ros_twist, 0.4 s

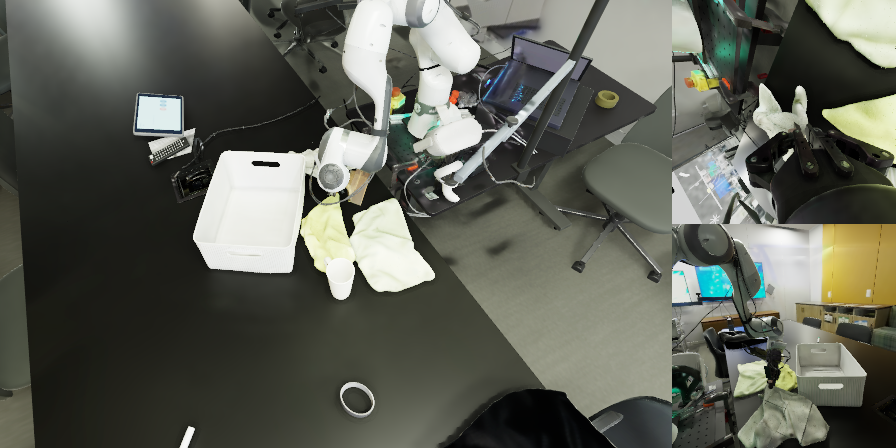R 411 92 94, -35 -58 -74, 59 47 -65, 14. Camera 837 979 1139, -25 -54 -80, -90 43 -1

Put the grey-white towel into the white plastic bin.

twist: {linear: {x: -0.037, y: -0.033, z: 0.182}, angular: {x: 0.48, y: -0.37, z: -0.13}}
gripper: {position: 0.000}
